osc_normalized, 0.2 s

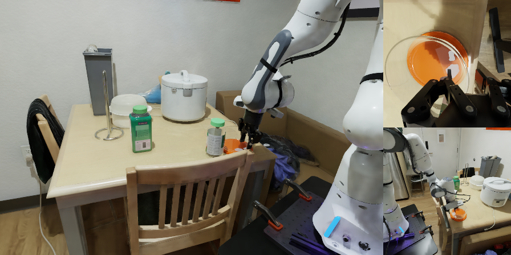R 431 -133 59, 11 -4 -99, -94 31 -12, 50. Camera -59 642 516, 67 -62 -41, -66 -75 6

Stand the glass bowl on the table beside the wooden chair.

[0.000, 0.000, 0.000, 0.000, 0.000, 0.000, 0.77]
